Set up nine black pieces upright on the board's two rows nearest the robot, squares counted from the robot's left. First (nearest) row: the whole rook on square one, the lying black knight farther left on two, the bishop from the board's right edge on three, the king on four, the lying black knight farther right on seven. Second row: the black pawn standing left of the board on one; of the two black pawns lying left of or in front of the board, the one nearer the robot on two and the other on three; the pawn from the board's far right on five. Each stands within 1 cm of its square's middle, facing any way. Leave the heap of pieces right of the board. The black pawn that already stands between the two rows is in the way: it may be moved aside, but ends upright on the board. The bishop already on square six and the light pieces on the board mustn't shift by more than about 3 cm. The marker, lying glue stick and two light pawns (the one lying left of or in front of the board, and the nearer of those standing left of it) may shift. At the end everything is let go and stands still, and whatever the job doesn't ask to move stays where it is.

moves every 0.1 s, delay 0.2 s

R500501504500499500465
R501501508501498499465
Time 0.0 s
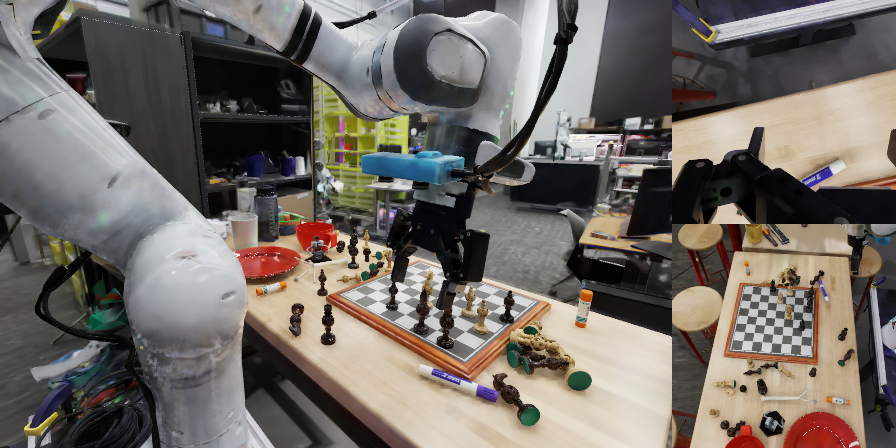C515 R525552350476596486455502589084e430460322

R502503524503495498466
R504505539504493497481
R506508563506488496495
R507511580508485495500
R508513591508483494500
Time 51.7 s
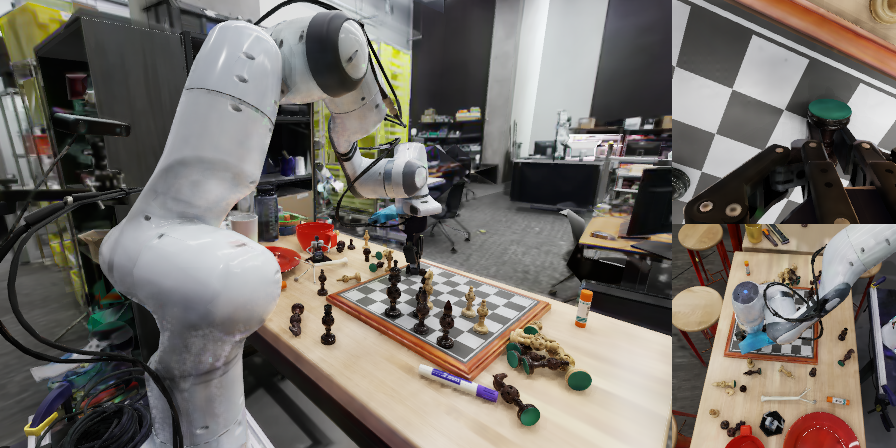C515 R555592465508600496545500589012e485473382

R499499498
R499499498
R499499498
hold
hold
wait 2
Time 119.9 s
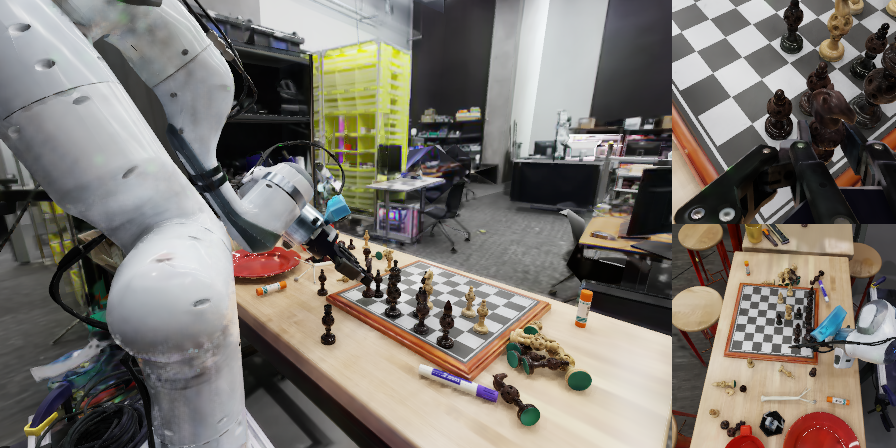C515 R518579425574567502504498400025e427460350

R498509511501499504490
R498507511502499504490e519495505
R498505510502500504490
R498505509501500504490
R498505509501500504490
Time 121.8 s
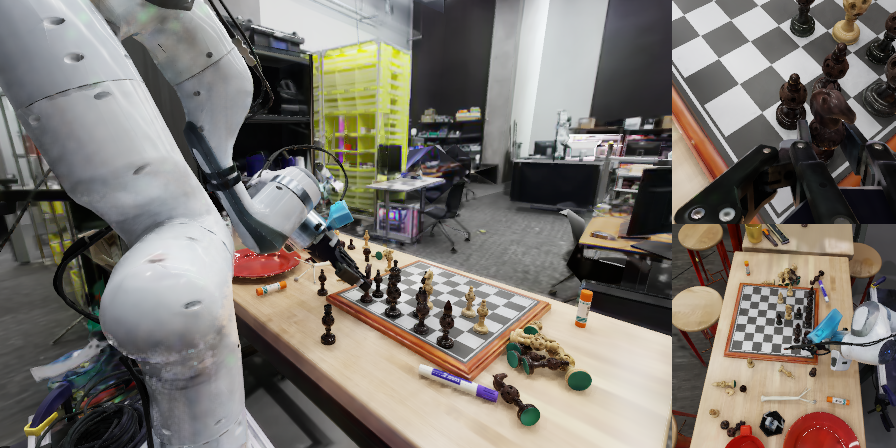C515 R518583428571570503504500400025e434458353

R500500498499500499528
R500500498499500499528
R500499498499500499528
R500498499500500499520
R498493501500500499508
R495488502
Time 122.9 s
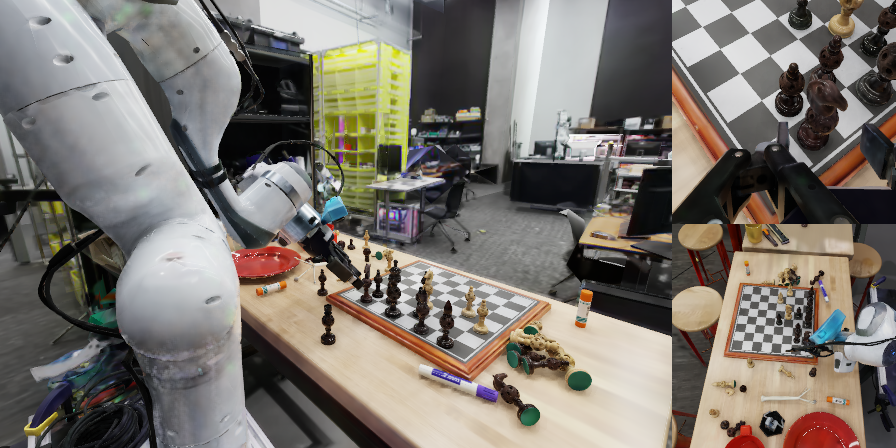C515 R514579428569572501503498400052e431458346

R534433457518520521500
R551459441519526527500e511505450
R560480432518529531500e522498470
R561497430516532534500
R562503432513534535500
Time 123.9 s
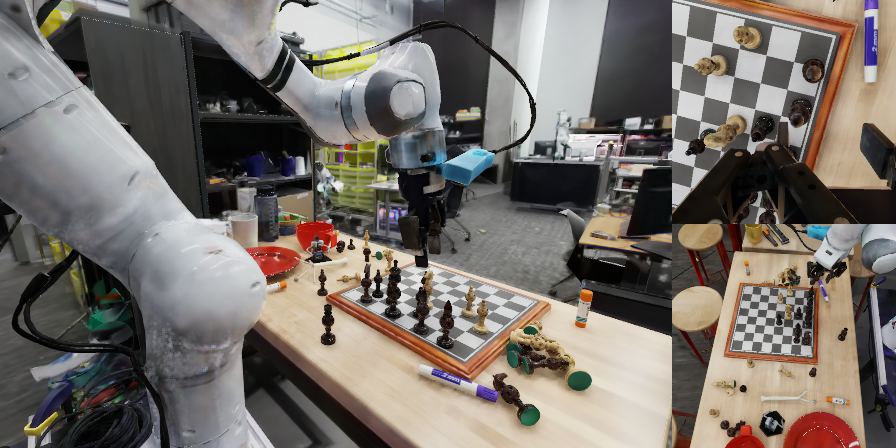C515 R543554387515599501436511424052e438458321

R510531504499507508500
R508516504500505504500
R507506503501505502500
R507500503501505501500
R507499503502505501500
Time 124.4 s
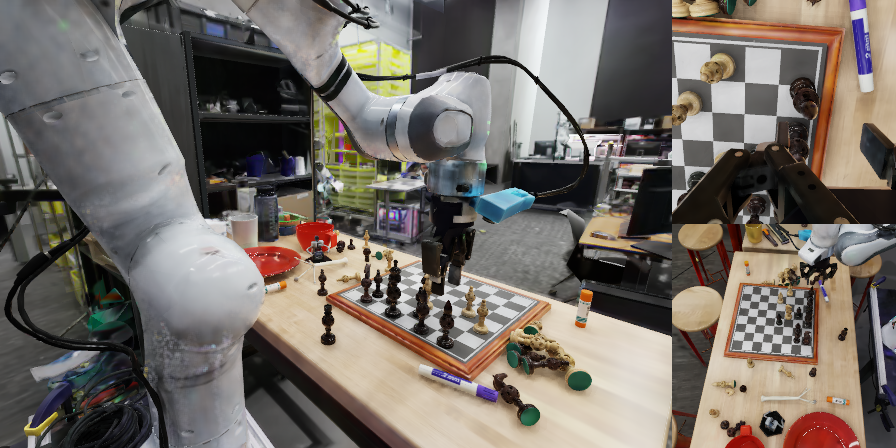C515 R548565385501600499427500431052e451454331

R507499503502504501500
R507499503501504501500
R507500501501503501500
R506502500
R504503499
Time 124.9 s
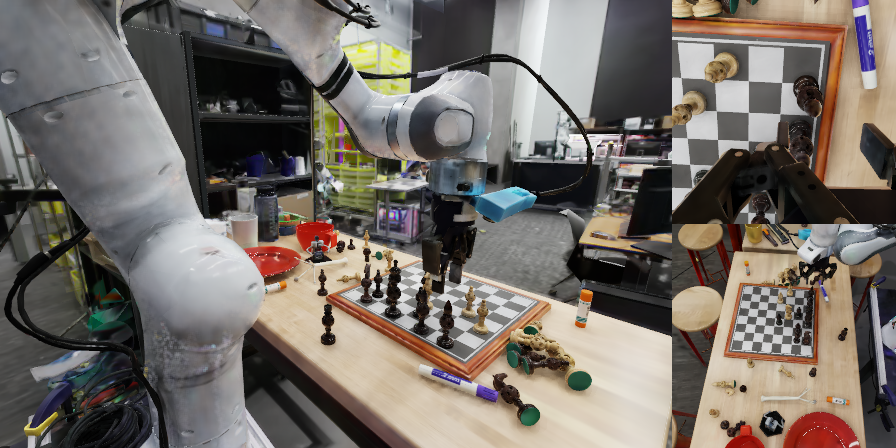C515 R549564386501600500426501433052e452454332

R502502499
hold
hold
hold
R498499500
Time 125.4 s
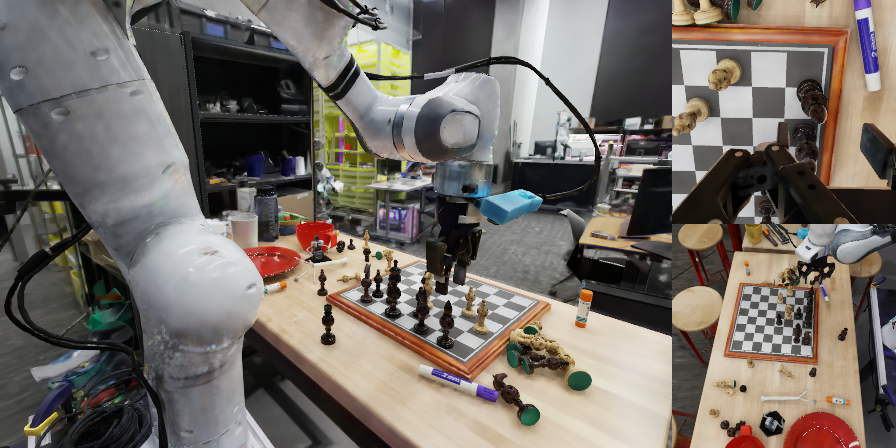C515 R550565385500600500424500435052e453454333

R498499500
R498499500
R498499500
R498499500
R498499500
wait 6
R499502499500500500491
R499506499500500500491
R499515498500500500491
R499524498
R501529499
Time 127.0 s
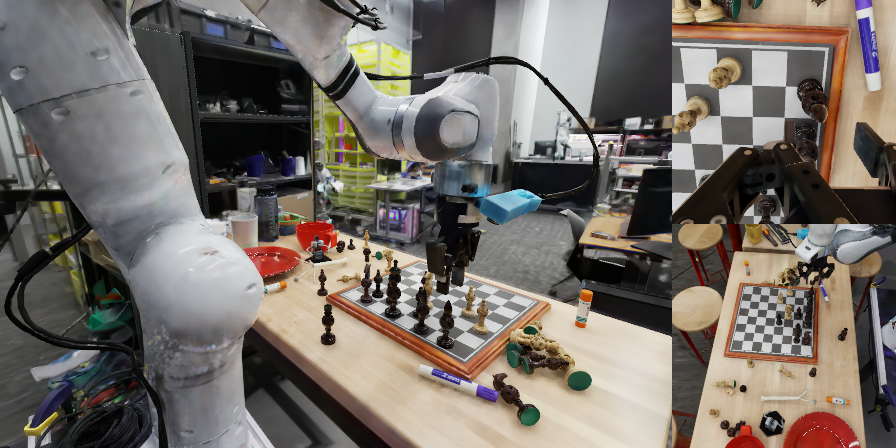C515 R550565385500600500425500434043e453454333

R503531500
R505528500
R507525500
R507519500
R507515500
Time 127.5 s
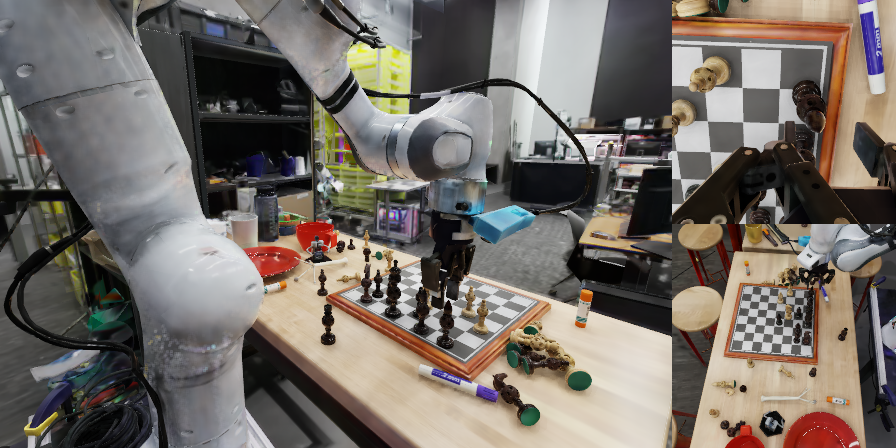C515 R548573385500600500425500434043e455454334

R507511500
R506509500
R506508500
R506508500
R506508500
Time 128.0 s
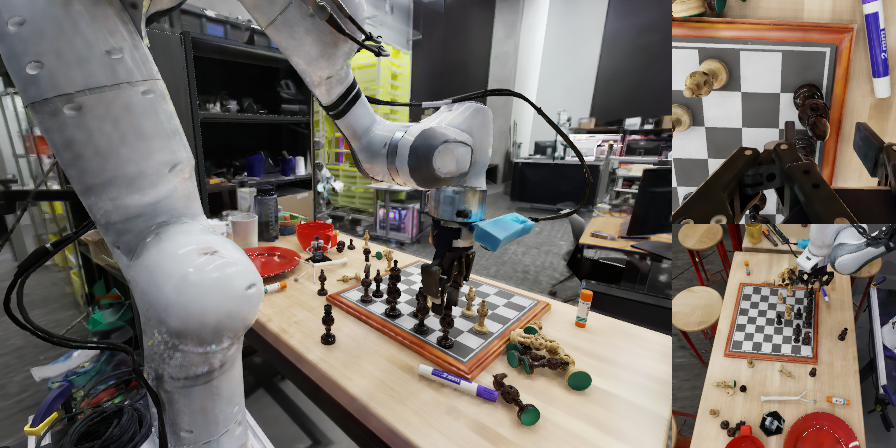C515 R549575385499600500425499434043e456454336

R505508500
R504506500
R502503501
hold
R500498502
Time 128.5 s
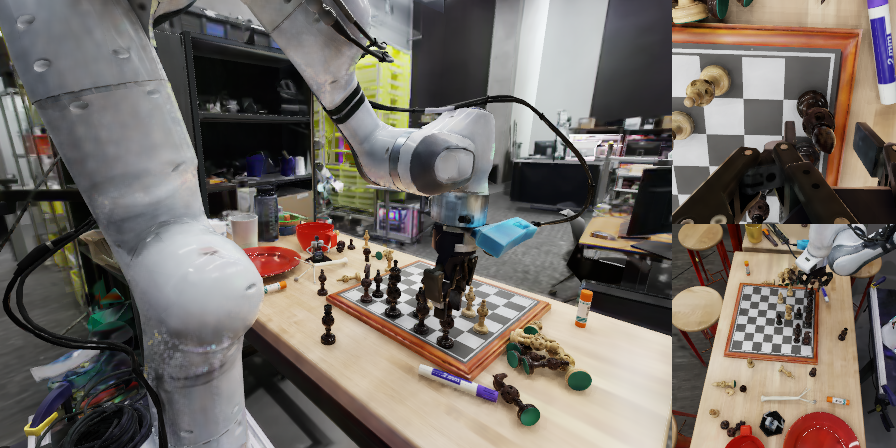C515 R550577385500600500425500434043e458454337

R500497502
R500497502
R500497502
R500498501
R499498501
R498499501
R498499500
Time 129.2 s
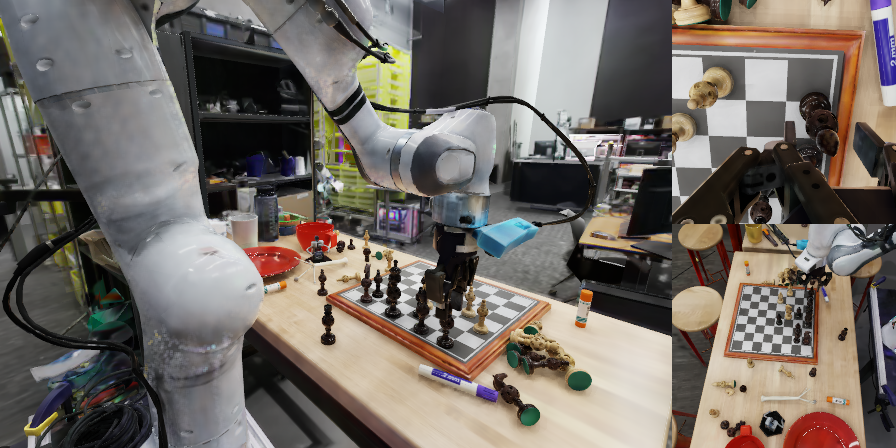C515 R551577385500600500425500434043e458454337

hold
hold
hold
hold
hold
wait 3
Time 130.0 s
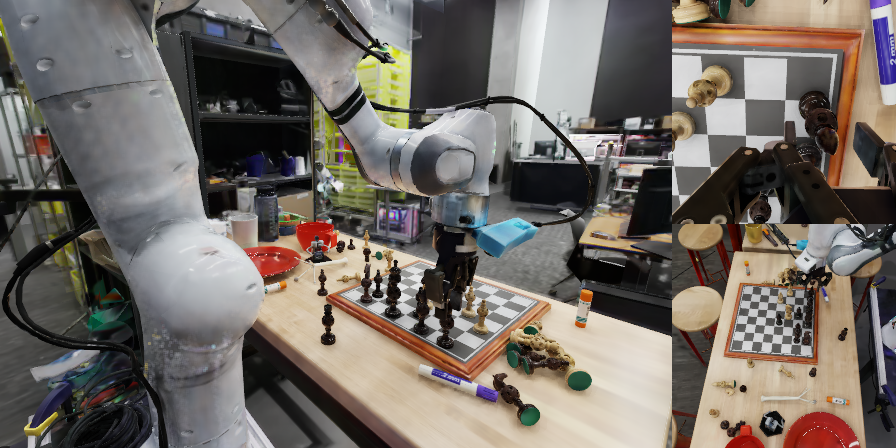C515 R550577385500600500425500434043e459454337

R500499500500501500460
R500499500500501500460
R499499500500501500460
R499499500500501500472
R499499500500500500485
R499499500500500500485
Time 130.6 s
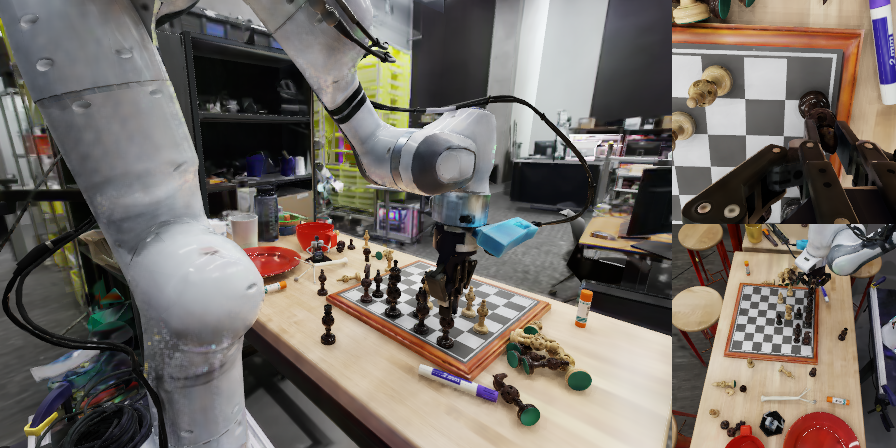C515 R550577385500600500425500434015e458454337

R500495500500500500485
R500491500
R499473501
R499458503
R497434506
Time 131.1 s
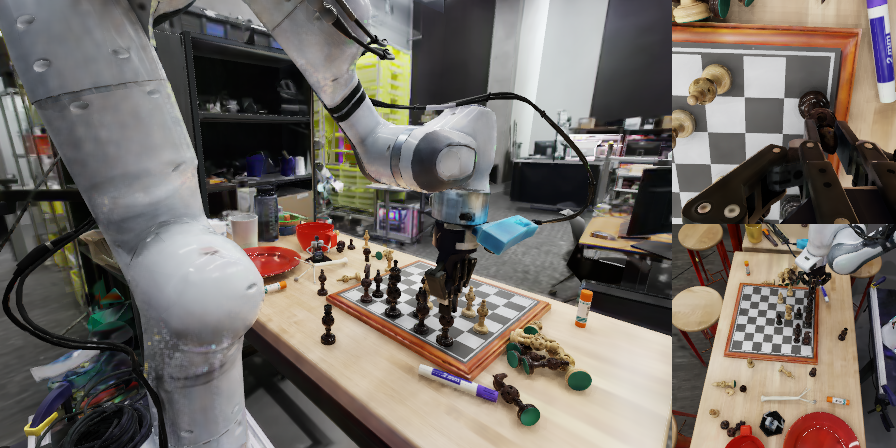C515 R550575385499600500425499434015e457454336

R495417508
R490408514
R487407518
R475424535499502498490
R466441550499502498490
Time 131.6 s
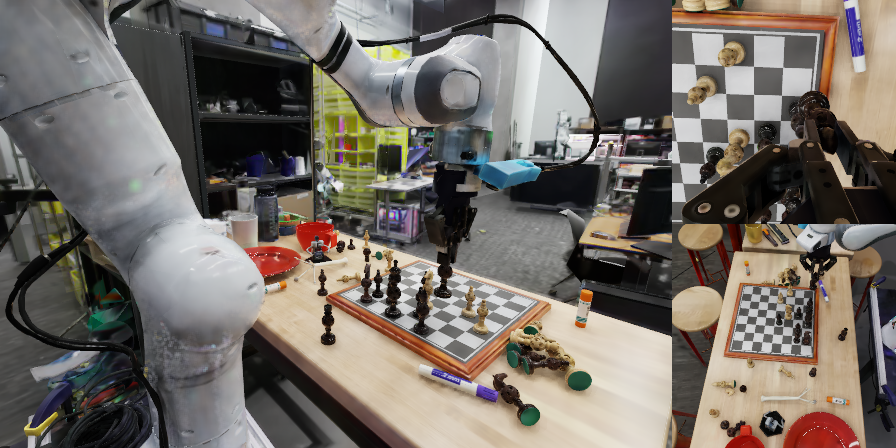C515 R547549388498600501425499434015e448455330

R456471565498502499490
R451494573498502499490
R458523564498502500490
R467543553498502500490
R484556535498502500490
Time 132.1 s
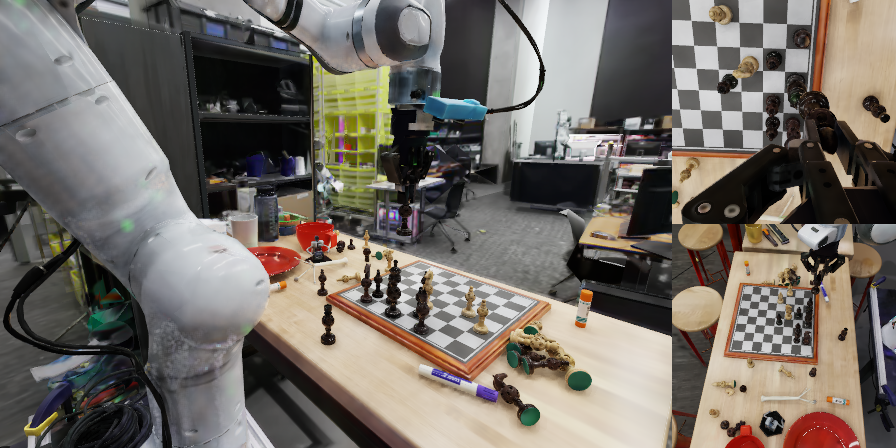C515 R531530408500600502425501434015e442456327

R496561521499503500490
R503550512
R506538507
R506522505
R505513505
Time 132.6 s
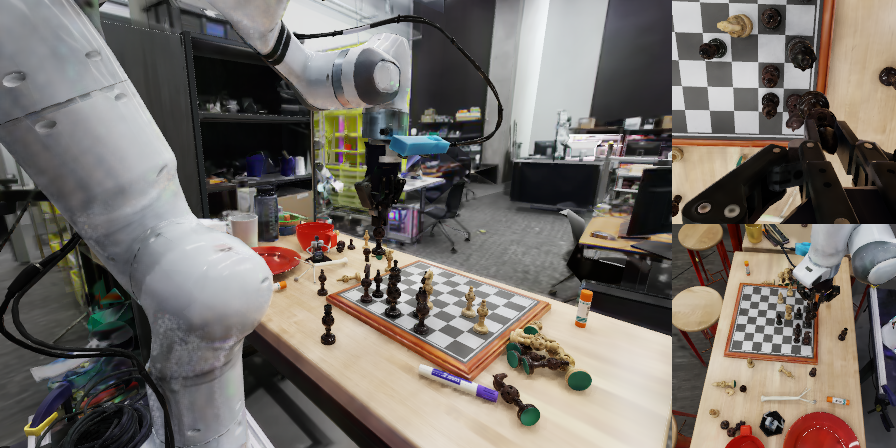C515 R522545419499600500424499435014e445455331

R505508505
R505508505
R505508505
R505508505
R504507504
R503506503
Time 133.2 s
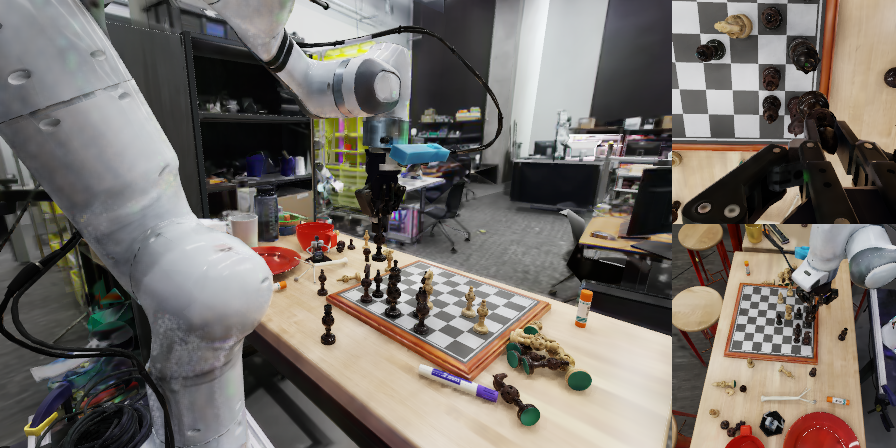C515 R523548419499600500424500435014e446455332

R503504502
R503502500
R502500499
R502498499
R501497500
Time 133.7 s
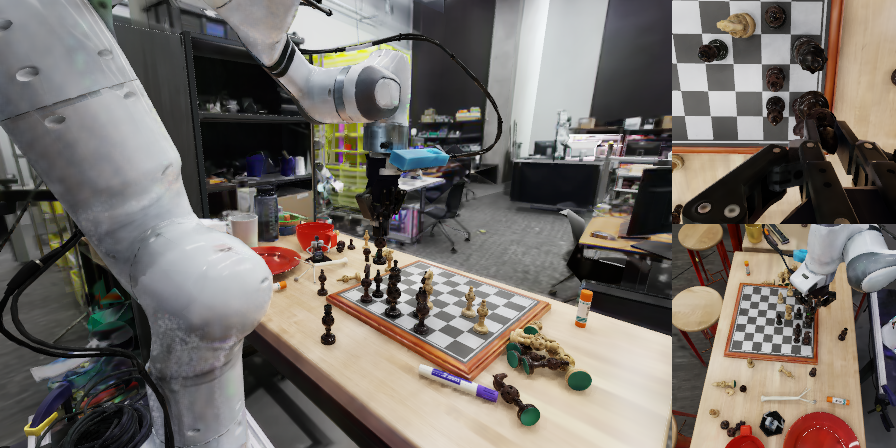C515 R523550420500600500423500436014e447455333

R500497500
R500497500
R500498500
hold
hold
hold
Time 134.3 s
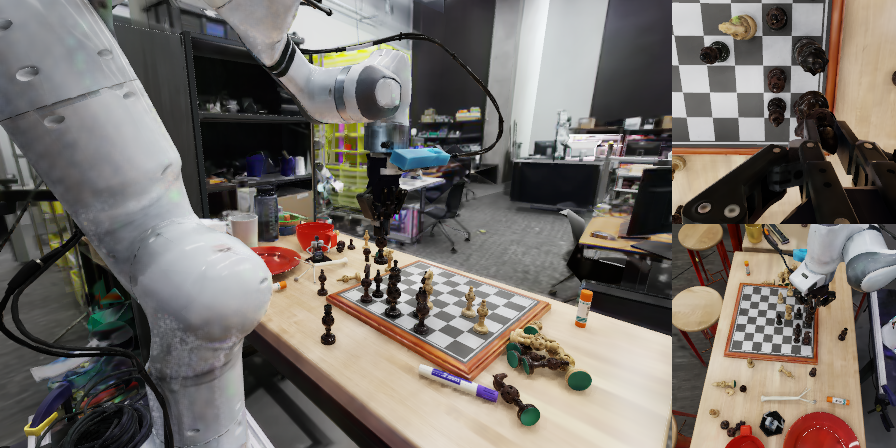C515 R524550420500600500423500436014e447455333

hold
R499503499
R499508499
R499519499
R499530499
R500542499
R500548500
R500550500
R500549500
R499542500
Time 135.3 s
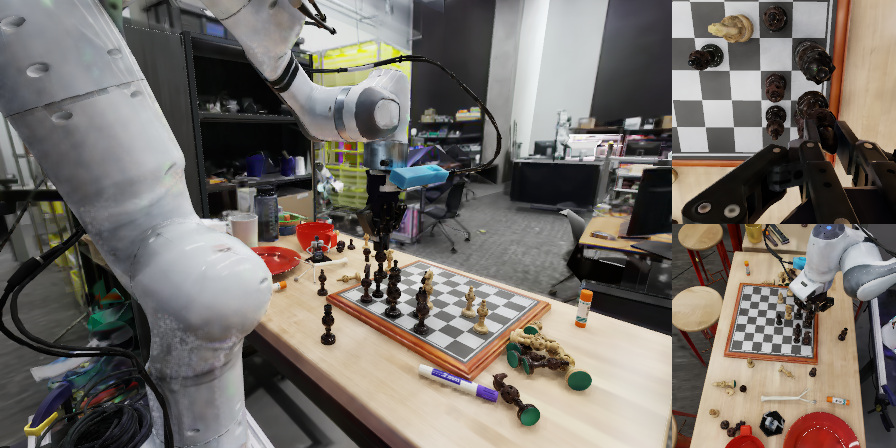C515 R524560420500600500423500436014e449454336

R499536500
R499528501
R499523501
R499517500
R498513500
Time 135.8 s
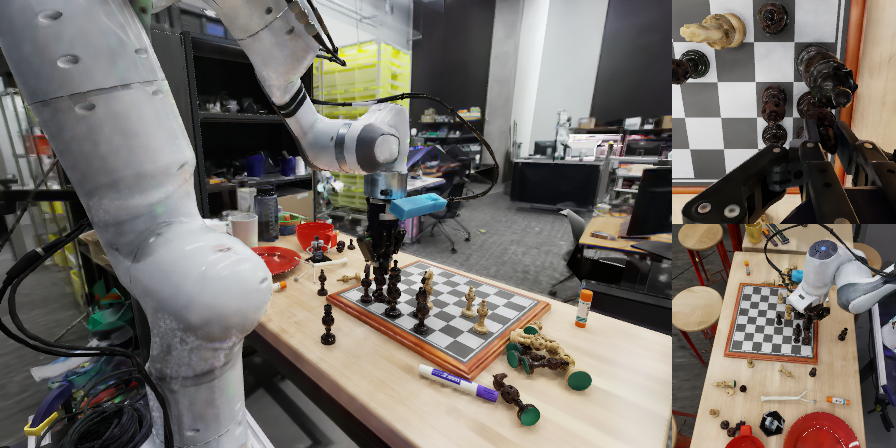C515 R524573420500600500423500436014e454454341

R498509500
R498507500
R498506500
R498506500
R498505500
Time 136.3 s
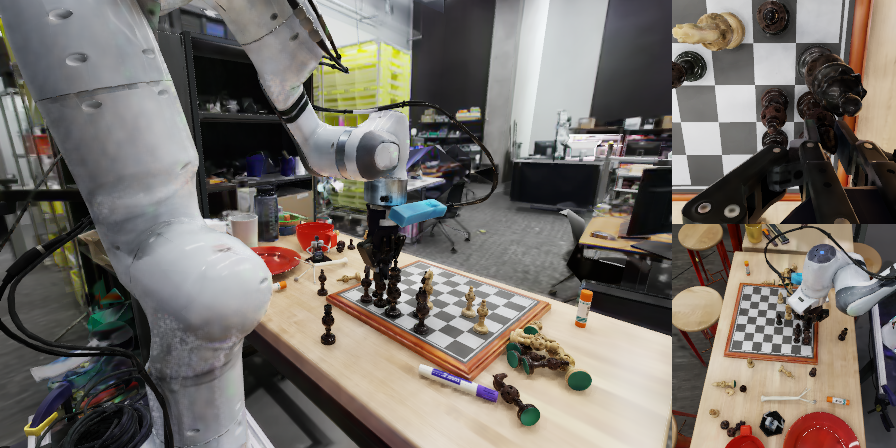C515 R524576420500600500423500437014e455454342

R498504500
R499502500
hold
hold
hold
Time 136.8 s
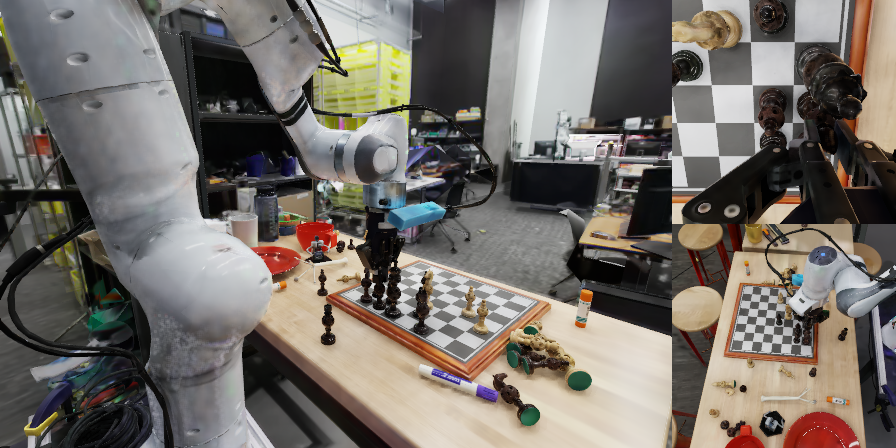C515 R524577420500600500423500436014e455454342

R500500500500499500519
R500500500500500500519
R500499500500500500519
R500499500499500500512
R500495500
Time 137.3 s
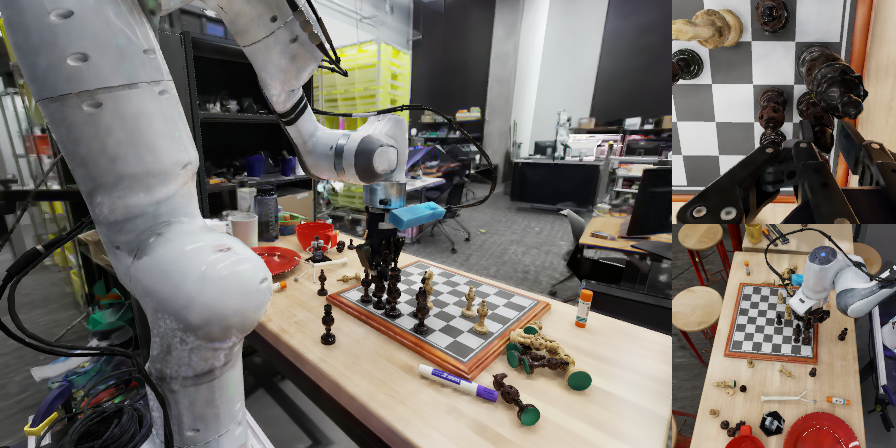C515 R524577420500600500423500436027e455454342

R500490500
R500474500
R500458500
R488451509500504500500
R475449517500507499500
R453462532500510499500
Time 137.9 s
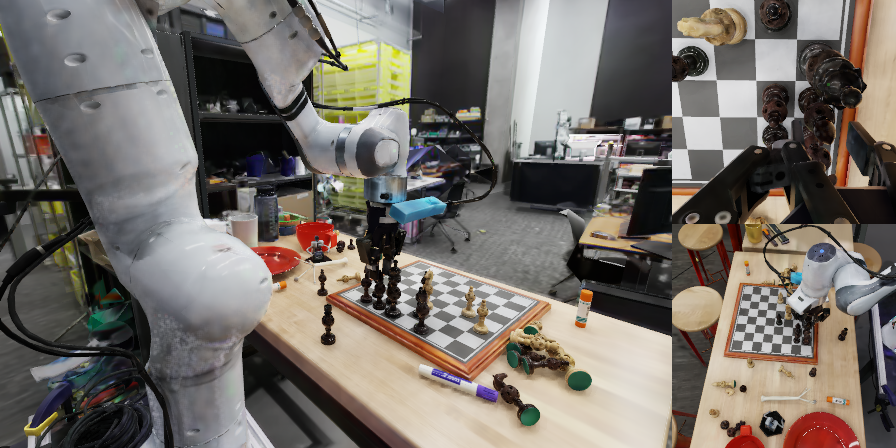C515 R524573421499600500423499436033e454454341

R436474543499512499500
R427487551499514500500
R426495553499514500500
R439507545499514500500
R453519538499512501500
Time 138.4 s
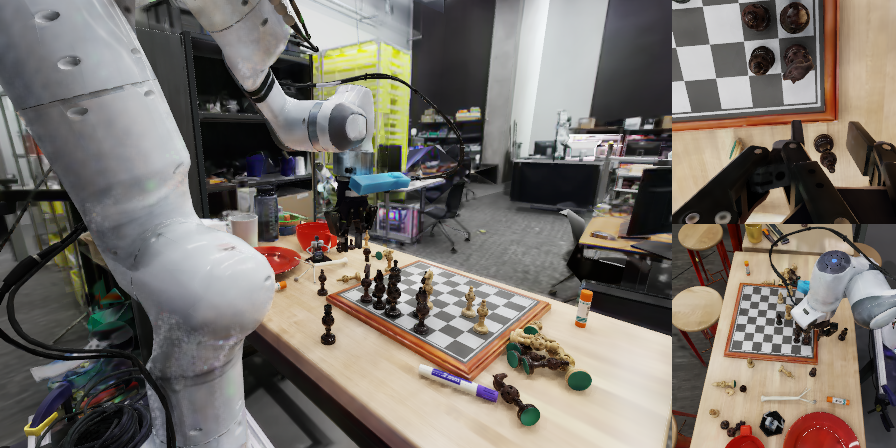C515 R505563435500600501417501445033e449454339

R475531525499510501500
R491539515499507501500
R500534508499505501500
R502526503499504500500
R502513501499503499500
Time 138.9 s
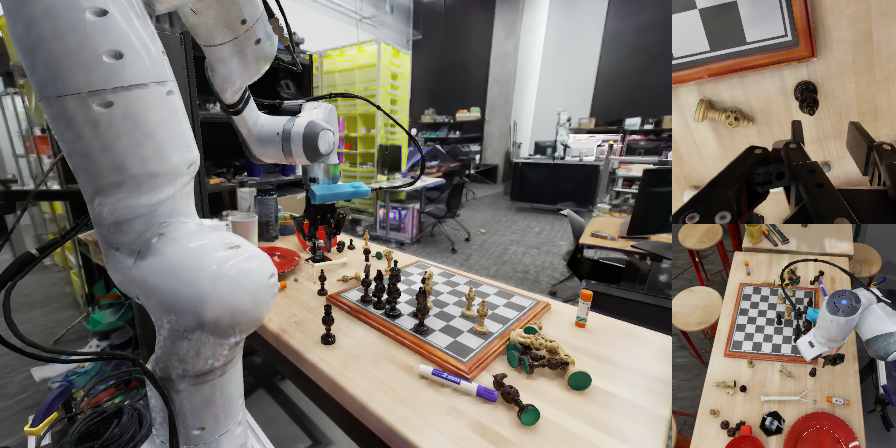C515 R490571446500600501412500453033e450454345

R502503500499503499500
R503498500499503498500
R503496500499503498500
R503496500499502498500
R503496500499502498500
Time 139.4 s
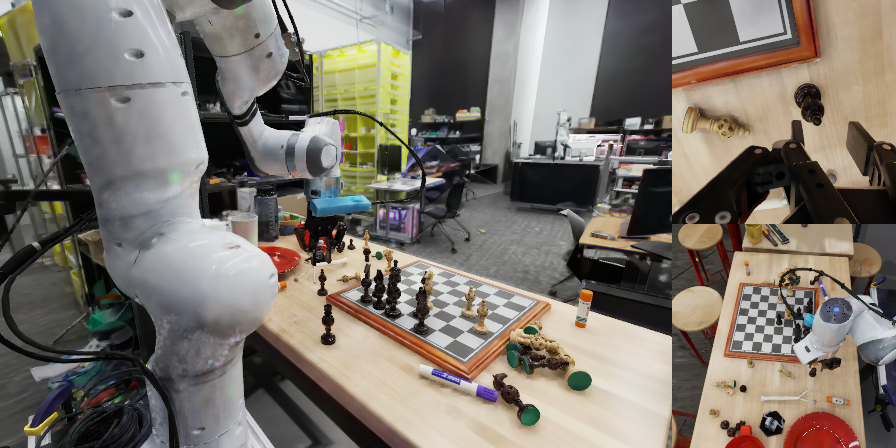C515 R490577447498600500411498454033e454455350

R503496500
R503497499
R502497499
R501498498
R500499498
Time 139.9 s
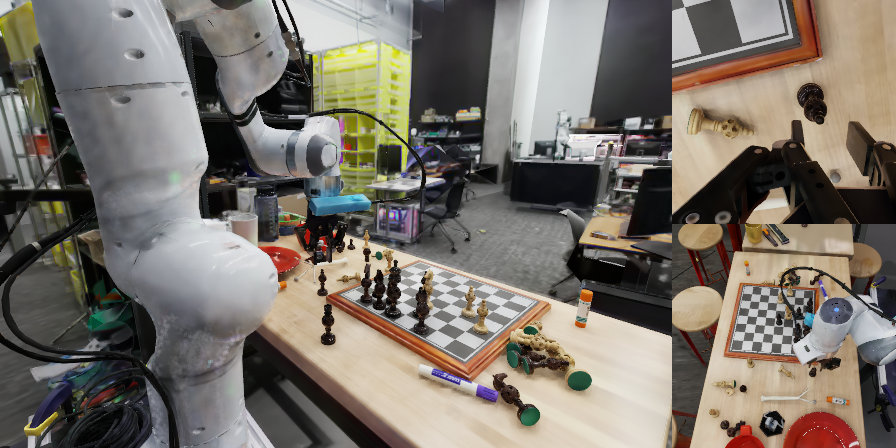C515 R491577447499600500410499456033e454455350

R499499498
hold
hold
hold
hold
